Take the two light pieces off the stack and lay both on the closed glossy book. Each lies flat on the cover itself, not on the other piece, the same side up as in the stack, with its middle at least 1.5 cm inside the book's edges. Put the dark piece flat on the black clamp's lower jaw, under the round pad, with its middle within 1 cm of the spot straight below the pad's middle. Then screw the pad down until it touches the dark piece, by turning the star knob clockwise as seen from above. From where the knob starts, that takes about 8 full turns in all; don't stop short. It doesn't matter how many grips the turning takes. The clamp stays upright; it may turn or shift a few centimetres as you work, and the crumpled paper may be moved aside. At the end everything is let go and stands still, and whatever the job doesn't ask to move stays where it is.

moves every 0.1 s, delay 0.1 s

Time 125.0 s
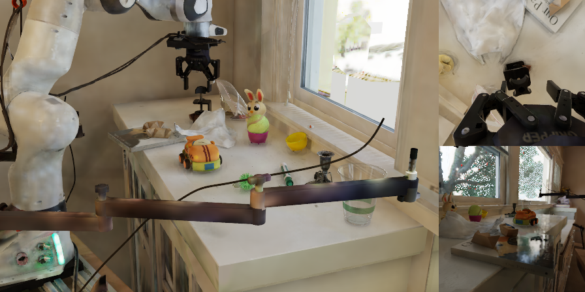C519 R483605670499600501404498527075e430517564

R510502497499426498500
R510502497499422498500
R511503497499422499500
R511503498499443499500
R512503498499442499500
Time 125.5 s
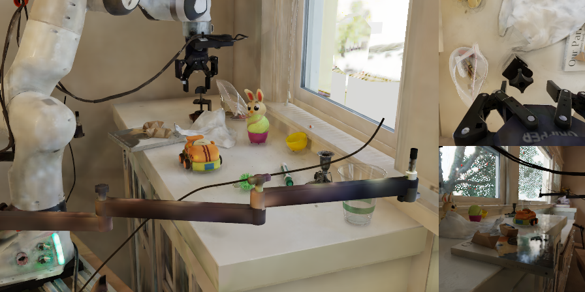C519 R482604670499600500419500441075e432517562

R512503499499435499500
R512503499500426499500
R512502499500446499500
R513502499499467500500
R513502499499484499500
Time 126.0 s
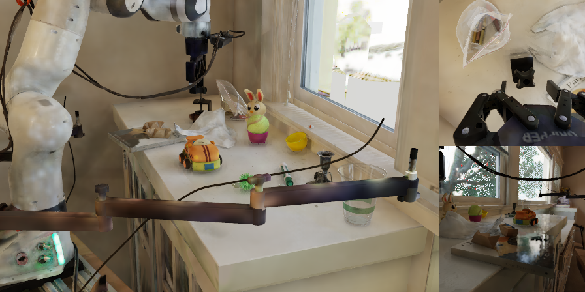C519 R482605670499600500480500402075e434518561

R513502500499492499500
R512502500500496500500
R513501500
R512501500
R509500501
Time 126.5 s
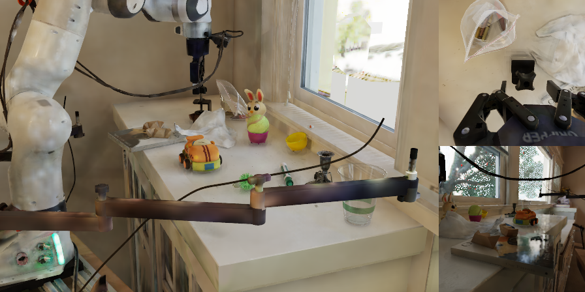C519 R484605669500600500491500400075e435518561

R504499503
R500499503
R498499502
R498499500
hold
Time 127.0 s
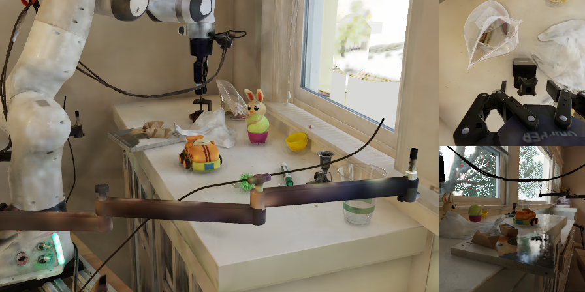C519 R486605670499600501491501400075e437519561

hold
hold
hold
R500500499499500499460
R500500499499500499460
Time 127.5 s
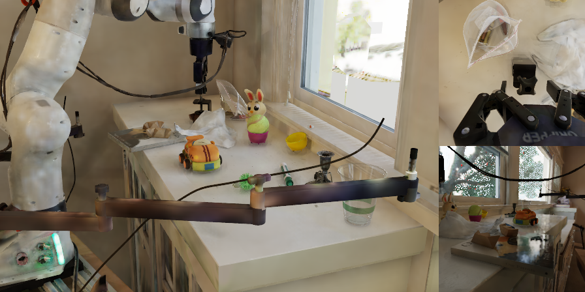C519 R485605670499600500491500400074e437519561

R500500500500501499460
R500500500500501500469
R500500500500501500479
R501500500500501500488
R501500500500509500500
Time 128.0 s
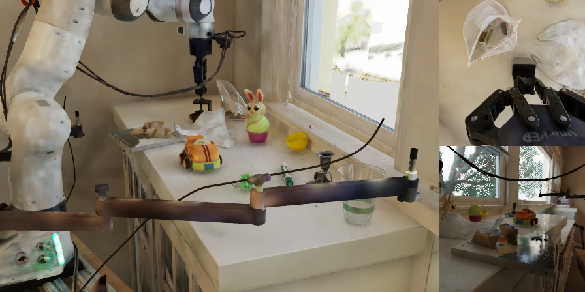C519 R485605670499600500492500400035e437519562

R500500500500517500500
R500500500500539500500
R499499500500557500500
R498499500501570500500
R497498500501576501500
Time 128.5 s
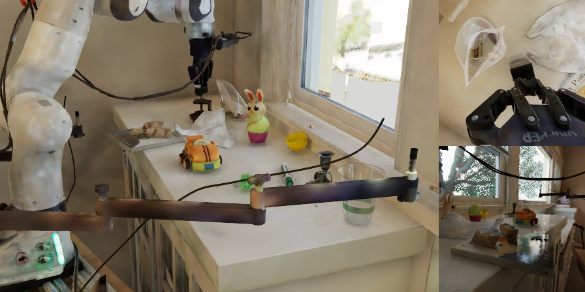C519 R486606670501600499453500412034e436519563

R497498499501579501500
R497498499502578501500
R497497498501558501500
R497497498501559501500
R497497498502565501500
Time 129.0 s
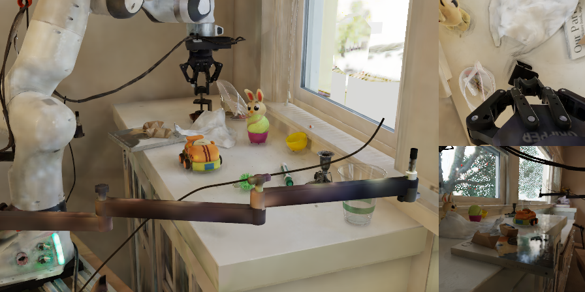C519 R486606670501600499401501483034e433519564

R497497498502574501500
R497497498502578501500
R497497497502577501500
R497497497501557501500
R497497497501558501500
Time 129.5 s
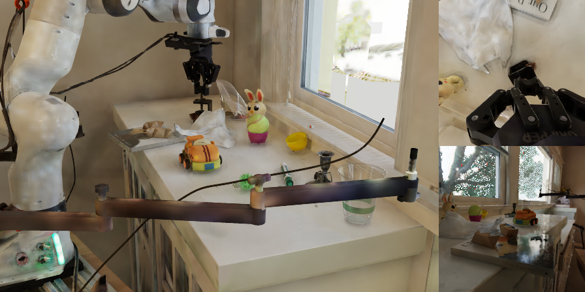C519 R486606670501600499425501567034e431519566

R497497497502564501500
R497497497502573501500
R497497497502575500500
R497498497502556500500
R496498498502558501500
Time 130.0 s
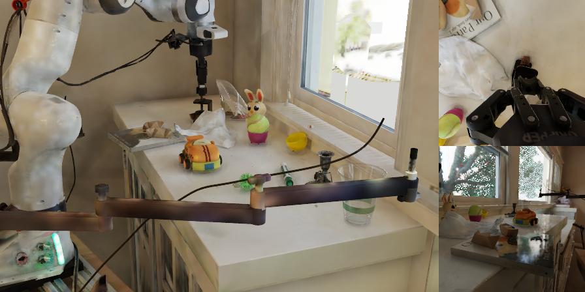C519 R486606670501600498499502600034e429519567

R496498497502564501500
R497498497502573501500
R496499497502575501500
R496499498502556501500
R496499498502557501500
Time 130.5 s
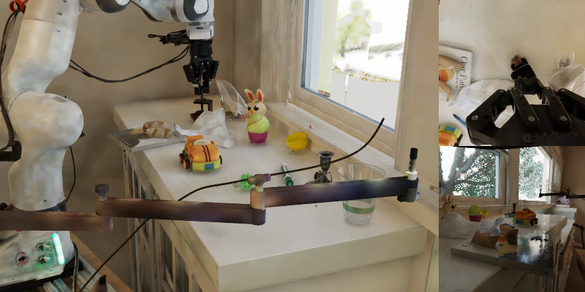C519 R486605670502600498573500568034e427519568

R496499498503564501500
R496500498503573501500
R496500498503554502500
R496501498502532502500
R496501498502516502500
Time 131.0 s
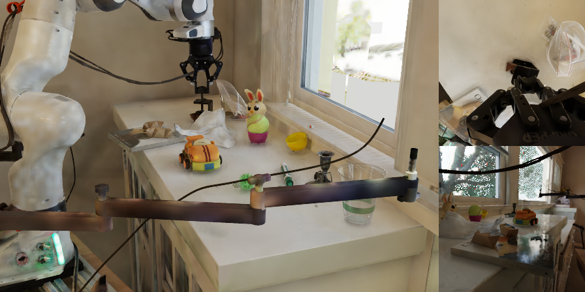C519 R486605670502600498600498501034e425519569

R496502499502508502500
R495502499502504502500
R495502499502502502500
R496502499
R496502498
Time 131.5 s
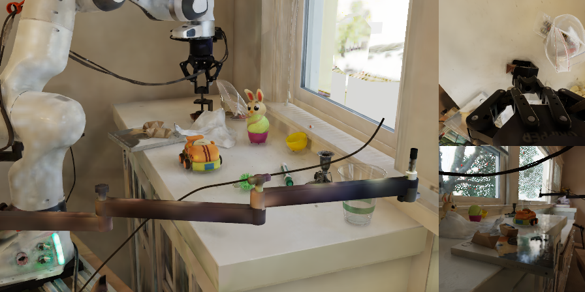C519 R486605670501600499600499491034e425519569

R497501499
R497501499
R497501499
R498501499
hold
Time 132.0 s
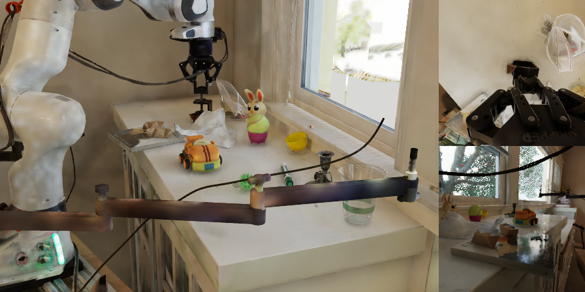C519 R486605670500600500600500490034e424518568

hold
hold
R500501500500500500540
R500501500500500500540
R500501500500499500540
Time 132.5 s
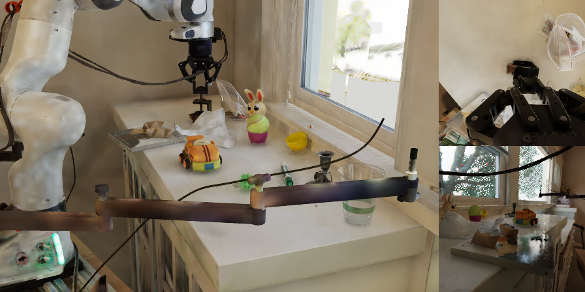C519 R485605670500600500600500491040e424518568

R501499501500499500531
R502498502501491500523
R502497502501483500514
R502498502501461500505
R502498501500443500500
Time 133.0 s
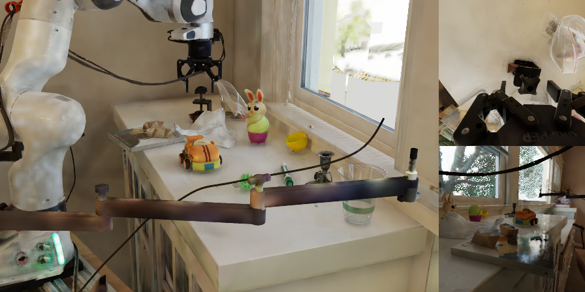C519 R485606669500600499600500497076e424518568

R503498500500430500500
R506498499500423499500
R507498498500423499500
R508498497500442498500
R508498497499441498500
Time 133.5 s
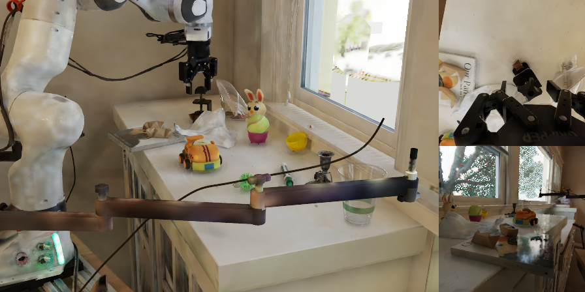C519 R483606670498600501565501576075e426518567

R507498497499435498500
R507498497499426498500
R508498497499425498500
R509498496499444498500
R509498496499443498500
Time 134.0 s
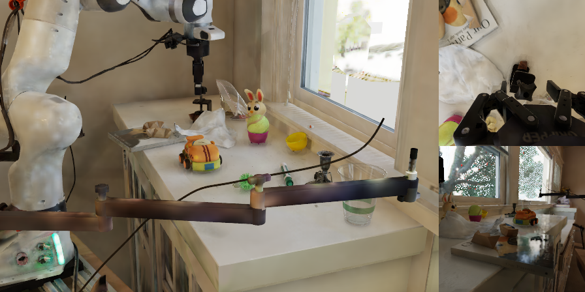C519 R483606671498600501487499599075e428517565

R509499496499436498500
R509499496499427498500
R509499496499422498500
R510500496499423498500
R510501496499442498500
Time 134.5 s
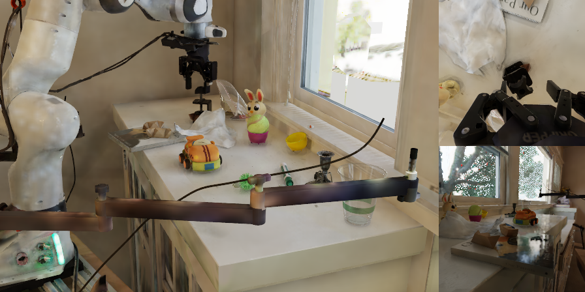C519 R483605671498600501417498555075e430517564

R510501496499442498500
R510502496499435498500
R511502496499427498500
R512502496499422498500
R512502497499423498500
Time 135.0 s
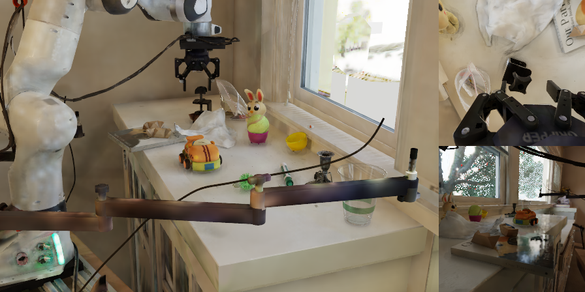C519 R482605670498600501403499475075e432517563

R512503497499443498500
R512503498499442498500
R512503498499436498500
R513503498499427498500
R513502498499446499500
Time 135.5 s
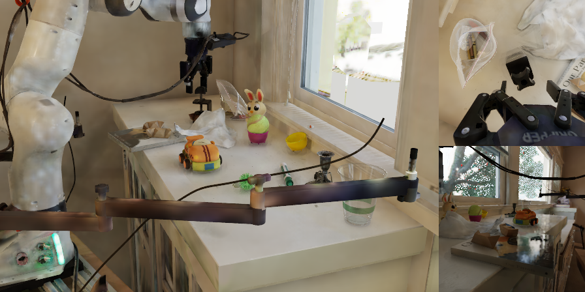C519 R482605670499600501447500415075e433517562

R514502498499468499500
R514502498499485499500
R513502498499493499500
R513501498499496499500
R513501498
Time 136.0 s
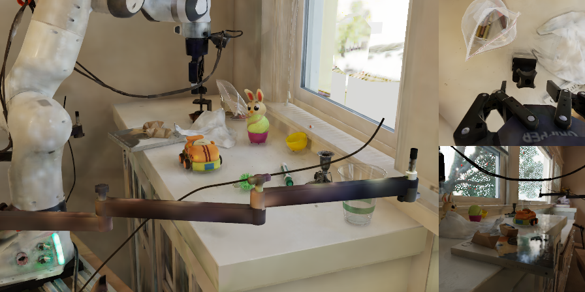C519 R482605670499600501489501401075e435518561

R511501499
R508500501
R504499502
R501499502
hold
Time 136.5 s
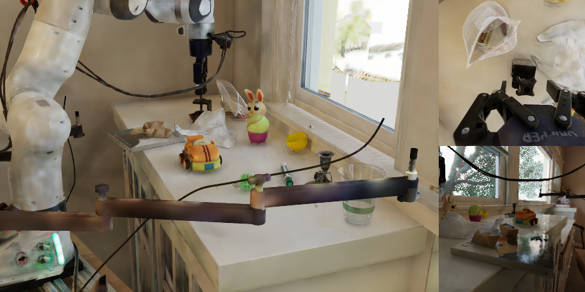C519 R486606669500600501491501400075e436519561

hold
hold
hold
hold
hold
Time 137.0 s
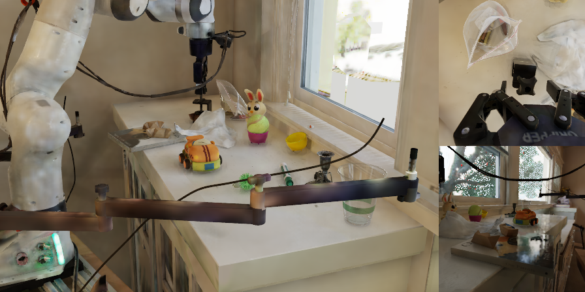C519 R486605670500600500491500400075e437519561

R499500500499501500460
R499500500499501500460
R500500500500501500460
R500500501500501500470
R500500501500501500479
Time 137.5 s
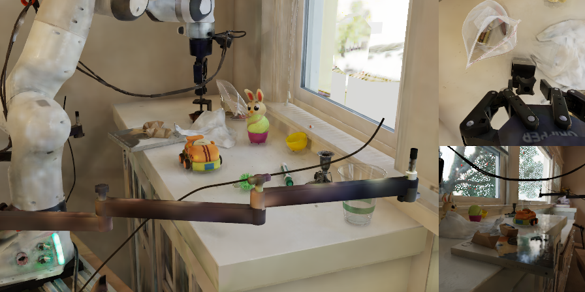C519 R485605669500600500491500400050e437519561

R500500501500501500488
R500500501500509500500
R500501500500517500500
R500501499500539500500
R500500500500558500500
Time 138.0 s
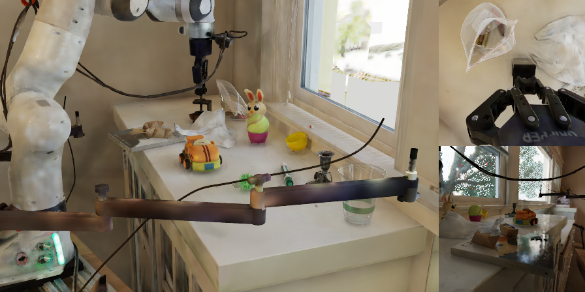C519 R485605670500600500480500402033e436519562

R500500500500571500500
R499499500501577500500
R498498499501580501500
R498497498501579501500
R498496498501559501500
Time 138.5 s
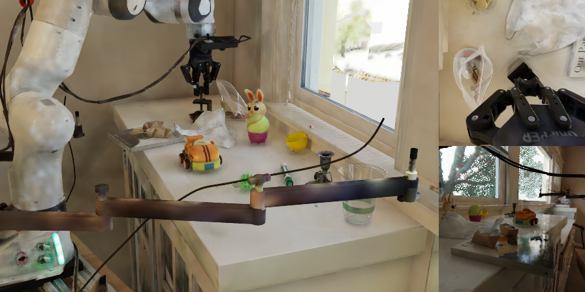C519 R486607670501600499412500452033e435519564

R498496497501559500500
R498495496501565500500
R498495496502574500500
R498495496502578500500
R497495496502578501500
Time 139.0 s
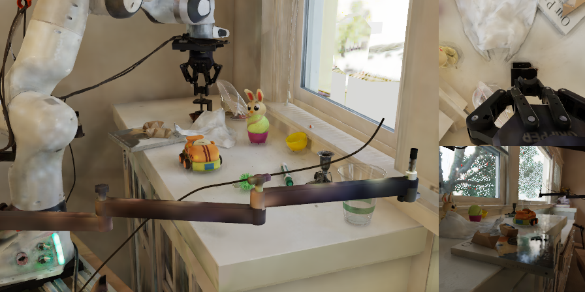C519 R486607671501600498406501534034e433520565

R497495496502558501500
R497495496502559501500
R497495496502565500500
R498495495502574500500
R497495496502576500500
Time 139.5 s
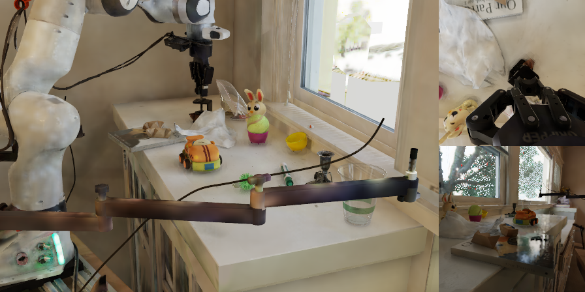C519 R486607671500600499455501589034e431519567

R497495496502557500500
R497495495502558501500
R497496495502565501500
R497496496503574501500
R497496496502575500500
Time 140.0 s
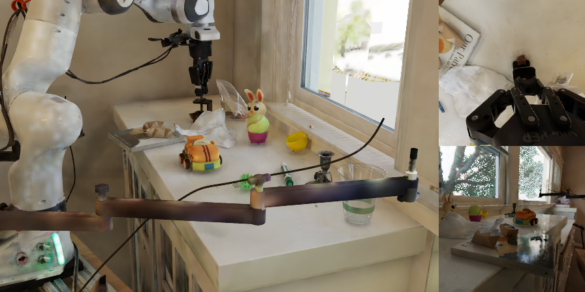C519 R486607671501600498544501590034e428519568

R497496496502556501500
R497496496503558501500
R497496496503565501500
R497497496503574501500
R497497496503555501500
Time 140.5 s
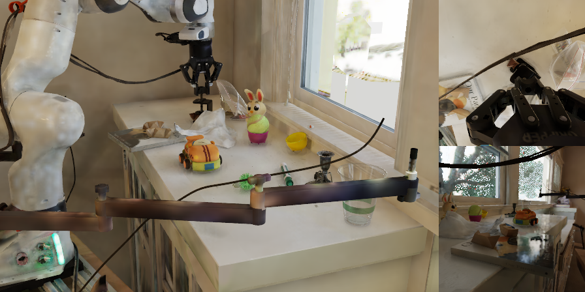C519 R486606671501600498596499529034e426519569

R497498497502534501500
R497498497502517502500
R497499497502509502500
R497499497502505502500
R497499497502503502500
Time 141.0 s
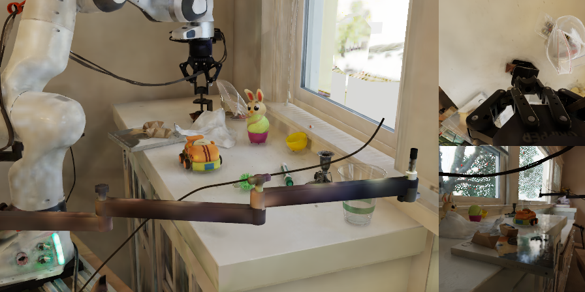C519 R486606671502600498600498493034e425519569

R497499497502502502500
R497499496
R497499497
R497499497
R498499499
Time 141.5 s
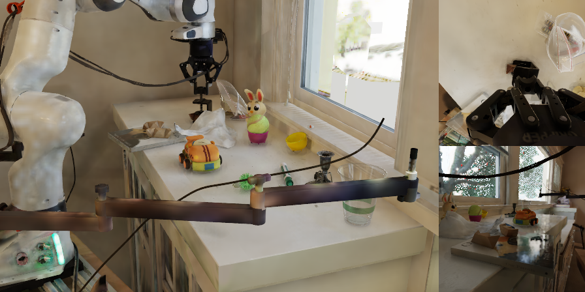C519 R486606670500600499599500490034e425519569

hold
hold
hold
hold
R501501501500499500540
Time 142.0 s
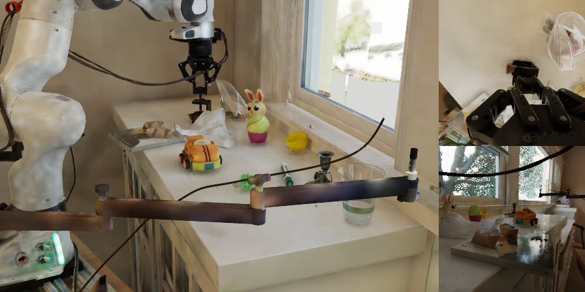C519 R485605669500600500599500490034e424518568

R501501501500499500540
R501502501500499500540
R501502501500499500531
R501502501500491500523
R501502501500483500514
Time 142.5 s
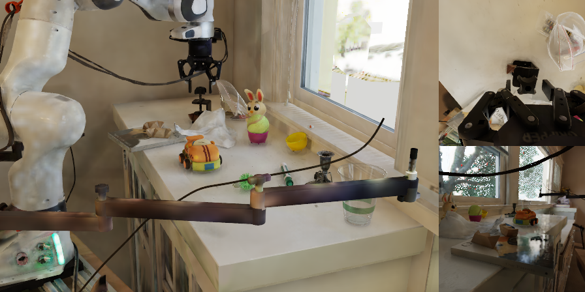C519 R485605669500600500600500491066e424518568

R501502501500461500506
R501502501500442500500
R502501500500429500500
R504501499500423499500
R506500498500423499500
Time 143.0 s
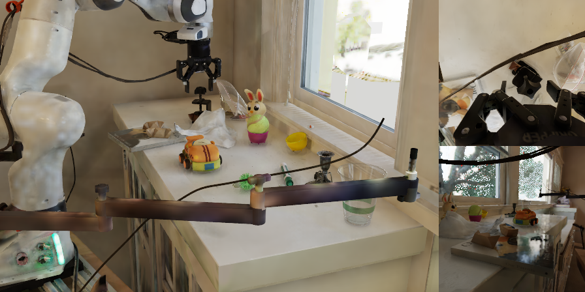C519 R484606670499600500588501547076e425518567

R506500497500442499500
R505499497500441498500
R505499497500435498500
R505499497499426498500
R505499496499422498500
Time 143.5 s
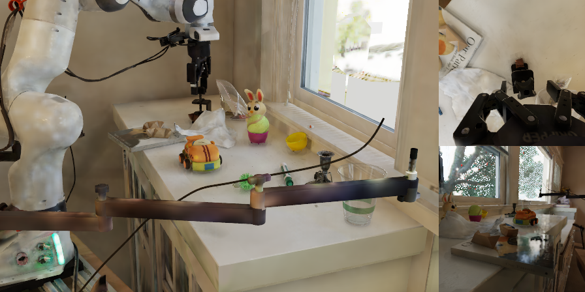C519 R484606671499600501524499597076e427518566

R506499495499423498500
R506499495499442499500
R506499495499441499500
R507499495499435498500
R507500495499426498500
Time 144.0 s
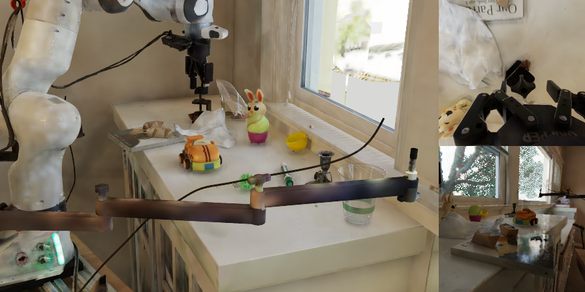C519 R483606671499600501442498581076e429518565

R507500495499422498500
R507501495499423498500
R508501495499443498500
R508501496499442498500
R509501496499436498500
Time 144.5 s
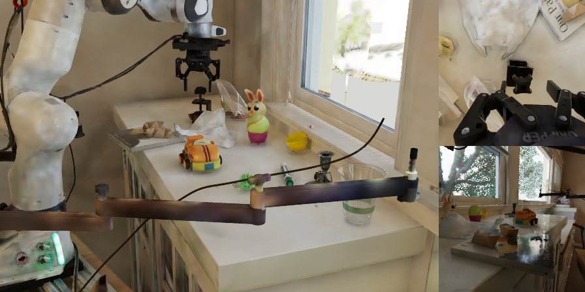C519 R483606670499600501400499506076e431518564

R509501497499426498500
R510501497499422499500
R510501497499423499500
R511502497499443499500
R511502497499442499500
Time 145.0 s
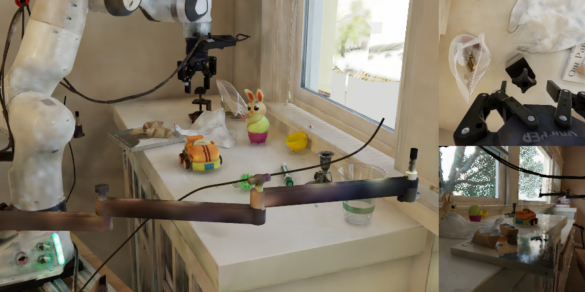C519 R483605670499600501433500426076e433518562

R510502497499436499500
R510501498499451499500
R510501498499470499500
R511501498499486499500
R511501498499493499500
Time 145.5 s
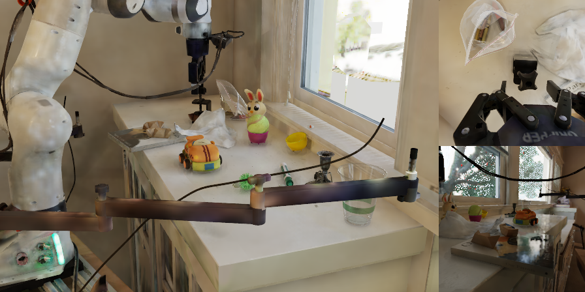C519 R483605670499600501486501401076e435518561

R511501498499496499500
R511501497
R509501498
R507500499
R503499501
